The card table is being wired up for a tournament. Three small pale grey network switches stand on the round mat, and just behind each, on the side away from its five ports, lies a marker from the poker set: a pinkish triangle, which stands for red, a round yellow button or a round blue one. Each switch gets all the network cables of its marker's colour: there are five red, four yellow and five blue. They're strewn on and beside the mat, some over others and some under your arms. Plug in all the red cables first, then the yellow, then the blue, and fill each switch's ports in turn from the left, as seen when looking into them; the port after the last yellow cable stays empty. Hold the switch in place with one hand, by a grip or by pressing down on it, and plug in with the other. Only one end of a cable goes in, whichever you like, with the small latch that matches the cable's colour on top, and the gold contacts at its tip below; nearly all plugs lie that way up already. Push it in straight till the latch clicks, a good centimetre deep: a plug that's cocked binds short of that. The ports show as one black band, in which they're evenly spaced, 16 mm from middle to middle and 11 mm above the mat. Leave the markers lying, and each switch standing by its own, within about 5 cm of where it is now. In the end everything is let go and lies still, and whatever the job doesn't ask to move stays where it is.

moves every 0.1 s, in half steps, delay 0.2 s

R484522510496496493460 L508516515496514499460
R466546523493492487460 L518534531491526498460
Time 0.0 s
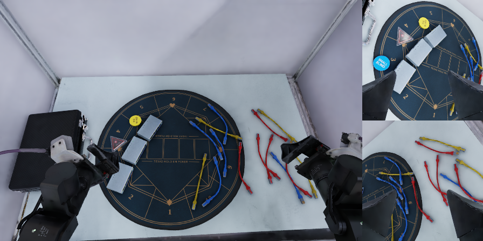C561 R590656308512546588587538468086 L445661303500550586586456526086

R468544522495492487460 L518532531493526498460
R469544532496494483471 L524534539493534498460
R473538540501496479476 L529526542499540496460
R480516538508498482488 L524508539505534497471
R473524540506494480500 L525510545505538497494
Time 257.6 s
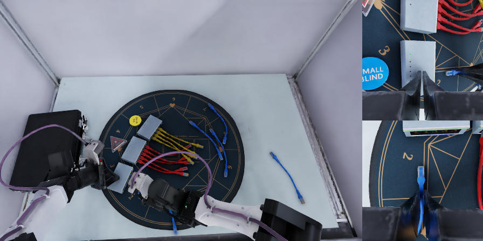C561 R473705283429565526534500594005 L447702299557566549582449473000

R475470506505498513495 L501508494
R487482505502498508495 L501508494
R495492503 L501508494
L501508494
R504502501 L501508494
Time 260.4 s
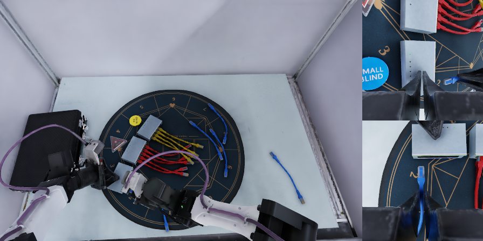C561 R466701284423558526532500595005 L447702299557566549582449473000

R480520509 L493532463478498510500
R483516508 L493532463478498510500
R487514505 L493532463478498510500
R491510504 L493532463478498510500
R493508504 L493532463478498510500
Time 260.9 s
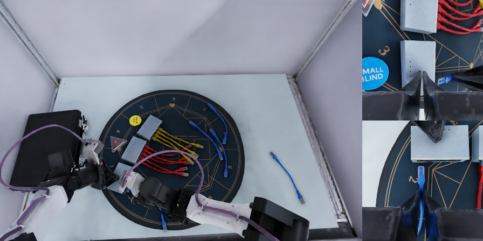C561 R463703285423558526532500595005 L447702299557566549582449473000

R493508504 L493532463478498510500
R493510504 L493532463478496510500
R495508503 L493532463478496510500
R493508504 L494532465478498510500
R489502505 L493532463478498510500
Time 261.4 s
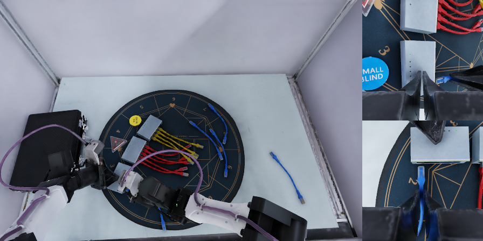C561 R463704286423559525532500595005 L447702299557566549582449473000

R489498505 L493532463478496510500
R492496502 L493532463478498510500
R496498501 L493532463478496510500
L493532463478496510500
L493532463478496510500
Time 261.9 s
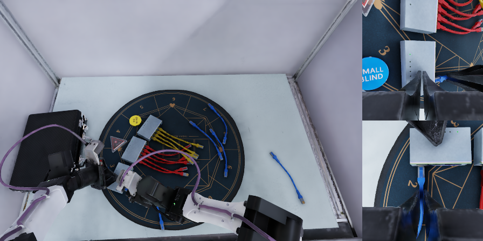C561 R461704286423558526532500595006 L447702299557566549582449473000

L493532463478498510500
L493532463478498510500
L493532463478496510500
R498498500 L493532463478496510500
R498496500 L493532463478496510500
L493532463478496510500
L493532463478496510500
L493532463478496510500
L493532463478496510500
L493532463478496510500
L493532463478496510500
L493532463478496510500
L493532463478496510500
R500502500 L493532463478496510500
R498502500 L493532463478496510500
R496502501 L493532463478496510500
R494502501 L493532463478496510500
R484494504501500504495 L493532463478496510500
R473484509504500509495 L493532463478496510500
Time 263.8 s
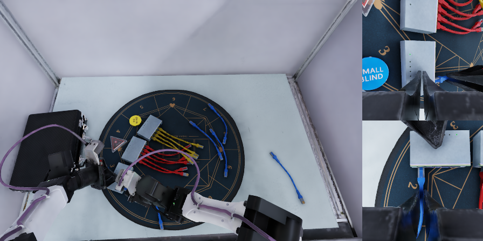C561 R461704286423558526532500595006 L447702299557566549582449473000

R465474510505500513495 L493532463478496510500
R458466512506500517495 L493532463478496510500
R464464511506500517495 L493532463478496510500
R469464509506500515495 L493532463478496510500
R479472505505500511495 L493532463478496510500
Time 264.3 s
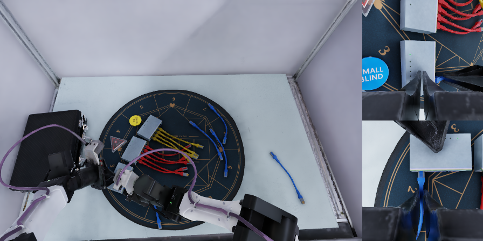C561 R458705287423558525531500595006 L447702299557566549582449473000

R484478504504500509495 L493532463478496510500
R486482503504500507495 L493532463478496510500
R490488502503500505495 L493532463478496510500
R494492501501500504495 L493532463478496510500
R498496500500500500495 L493532463478496510500
R500500498 L493532463478496510500
L493532463478496510500
L493532463478496510500
L493532463478496510500
L493532463478496510500
L493532463478496510500
L493532463478496510500
L493532463478496510500
L493532463478496510500
R500500498500500500514 L493532463478496510500
R501500498500500500507 L493532463478496510500
R505494497500500500505 L493532463478496510500
R512488497 L493532463478496510500
R516442496 L493532463478496510500
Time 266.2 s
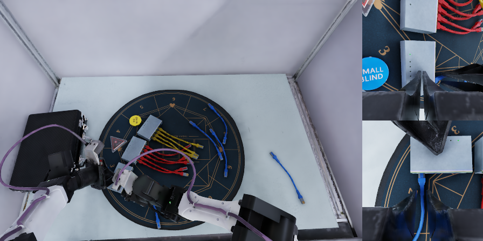C561 R458705287423558525531500595014 L447702299557566549582449473000

R521394495 L493532463478496510500
R543366516500506500500 L493532463478496510500
R555344542501510506500 L493532463478496510500
R565376567504514507500 L493532463478496510500
R579430580500516502500 L493532463478496510500
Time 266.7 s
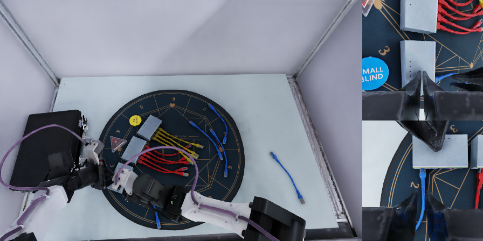C561 R461693286423559525532500595012 L447702299557566549582449473000

R585480580499516496500 L493532463478496510500
R569506549496508493500 L493532463478496510500
R570510541496506493500 L493532463478496510500
R570500541497506497500 L493532463478496510500
R577492554500508498500 L493532463478496510500
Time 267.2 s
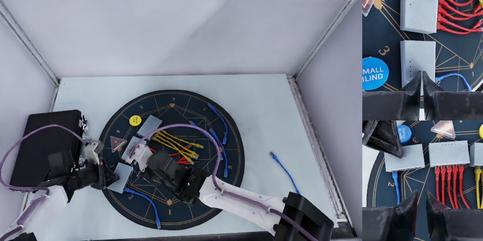C561 R472686302426557536544500590012 L447702299557566549582449473000

R569488545500506500500 L493532463478496510500
R567486548500506500500 L493532463478496510500
R567486546500506502500 L493532463478496510500
R573488554500506502500 L493532463478496510500
R564490542 L493532463478496510500
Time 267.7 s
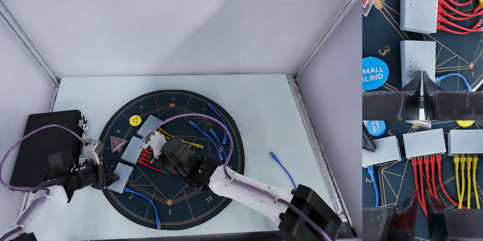C561 R482687312430558540550500587012 L447702299557566549582449473000

R563486547502506501500 L493532463478496510500
R560486545502506501500 L493532463478496510500
R568486552502506501500 L493532463478496510500
R557486542 L493532463478496510500
R563488547502506501500 L493532463478496510500
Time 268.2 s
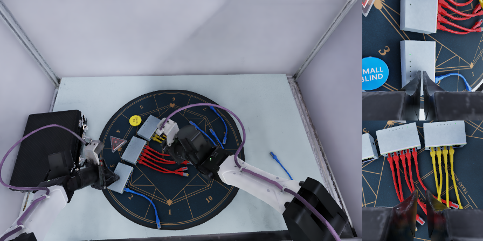C561 R492688323433559545556500583012 L447702299557566549582449473000

R561490547500506502500 L493532463478496510500
R566490554500506502500 L493532463478496510500
R556490544 L493532463478496510500
R557492550500506502500 L493532463478496510500
R553494551500506502500 L493532463478496510500
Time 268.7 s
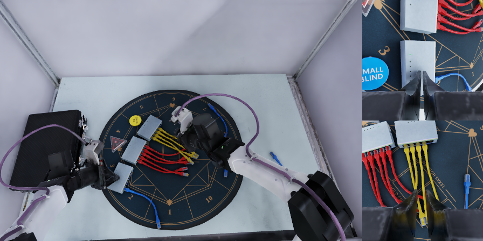C561 R504687335437559551563500577012 L447702299557566549582449473000

R558494562500506502500 L493532463478496510500
R547498550 L493532463478496510500
R552506553498506500500 L493532463478496510500
R553512551498506499500 L493532463478496510500
R560510560498506499500 L493532463478496510500
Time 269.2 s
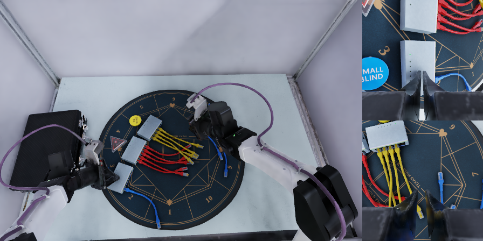C561 R514686345440557557569500572012 L447702299557566549582449473000

R551508549 L493532463478496510500
R557508550496506499500 L493532463478496510500
R557508550496506499500 L493532463478496510500
R561510557496508499500 L493532463478496510500
R552510545496506499500 L493532463478496510500
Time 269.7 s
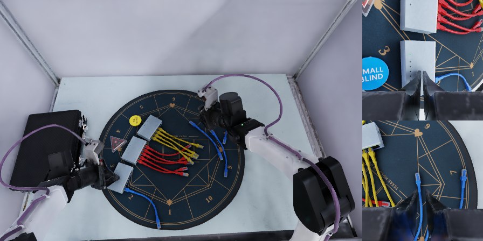C561 R523686356444556561574499568012 L447702299557566549582449473000

R556516546496506499500 L493532463478496510500
R554518547494506499500 L493532463478496510500
R558518554496508501500 L493532463478496510500
R552518545496506501500 L493532463478496510500
R541534527 L493532463478496510500
